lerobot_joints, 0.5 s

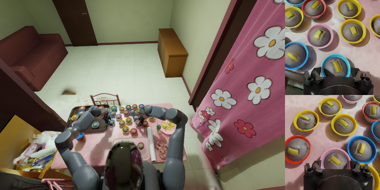R joints 40 72 -111 68 80 -12 -34, 578 -32 21, 6 42 -91, 99 -16 -1, 70. L joints -18 -45 64 -60 -29 24 61, 606 264 23, 11 -33 -94, -95 -30 0, 74. Camera -81 -64 1206, 67 -2 -74, -5 -100 -2
{"right_j1.pos": 40.1, "right_j2.pos": 72.5, "right_j3.pos": -110.5, "right_j4.pos": 68.1, "right_j5.pos": 80.4, "right_j6.pos": -12.4, "right_j7.pos": -34.4, "right_grip.pos": 68, "left_j1.pos": -17.9, "left_j2.pos": -45.1, "left_j3.pos": 63.7, "left_j4.pos": -60.0, "left_j5.pos": -29.4, "left_j6.pos": 24.3, "left_j7.pos": 61.0, "left_grip.pos": 72}

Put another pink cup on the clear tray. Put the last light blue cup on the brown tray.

{"right_j1.pos": 44.9, "right_j2.pos": 71.0, "right_j3.pos": -110.0, "right_j4.pos": 71.2, "right_j5.pos": 81.0, "right_j6.pos": -14.6, "right_j7.pos": -36.1, "right_grip.pos": 66, "left_j1.pos": -21.8, "left_j2.pos": -43.5, "left_j3.pos": 63.6, "left_j4.pos": -62.8, "left_j5.pos": -28.8, "left_j6.pos": 27.0, "left_j7.pos": 64.3, "left_grip.pos": 70}
